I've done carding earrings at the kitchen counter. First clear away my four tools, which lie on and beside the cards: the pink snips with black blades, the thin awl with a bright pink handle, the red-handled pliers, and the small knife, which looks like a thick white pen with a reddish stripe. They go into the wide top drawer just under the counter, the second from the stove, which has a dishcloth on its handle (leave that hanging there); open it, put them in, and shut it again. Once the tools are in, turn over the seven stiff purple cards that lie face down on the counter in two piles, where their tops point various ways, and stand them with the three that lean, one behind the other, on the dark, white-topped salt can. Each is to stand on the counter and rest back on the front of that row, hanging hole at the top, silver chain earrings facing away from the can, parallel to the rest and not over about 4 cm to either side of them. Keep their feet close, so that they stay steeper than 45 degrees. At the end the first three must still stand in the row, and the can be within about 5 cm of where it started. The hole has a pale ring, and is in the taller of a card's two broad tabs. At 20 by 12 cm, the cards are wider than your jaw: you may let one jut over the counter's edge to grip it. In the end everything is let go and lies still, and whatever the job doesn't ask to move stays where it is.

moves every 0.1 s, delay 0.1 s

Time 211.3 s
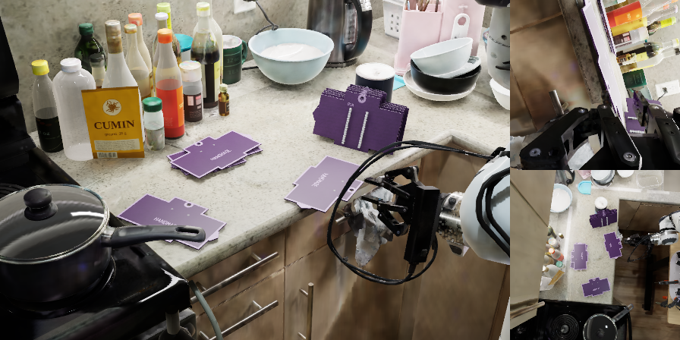C532 R550685531425511566509404526030e590560467

R498510498525484494500
R498510498525483495500
R498509498518487497500
R499508498511491498500
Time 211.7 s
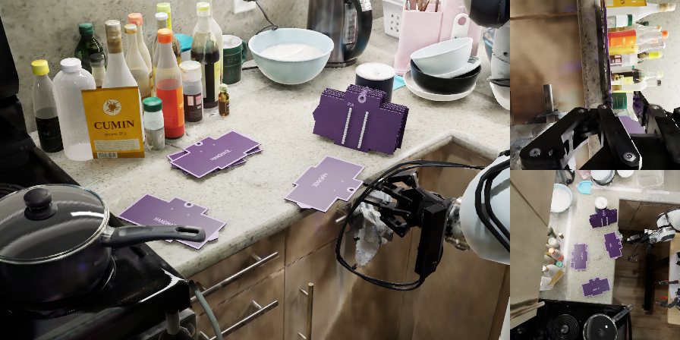C532 R549686532417502556501400505030e592567471

R498507496506495499500
R498504495503496500500
R498502494503497501500
R498502494502497501500
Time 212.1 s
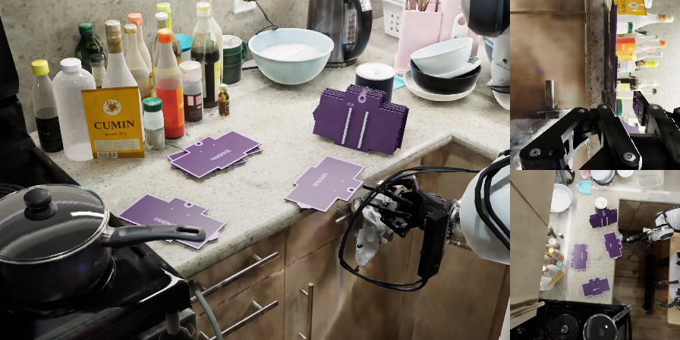C532 R549687532416501554500400502030e592570473

R500503495
R501503497
R501502499
hold
